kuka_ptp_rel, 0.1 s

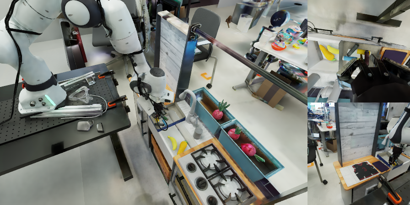R joints -19 55 0 -112 11 169 -42, 527 -191 17, 3 2 -100, -21 98 1, 34. Camera 272 -754 811, 25 63 -74, 93 -38 0

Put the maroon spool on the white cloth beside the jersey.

PTP_REL {A1 0.27, A2 -0.03, A3 -0.20, A4 -0.12, A5 -0.01, A6 0.21, A7 0.17}
GRIP(33.9)
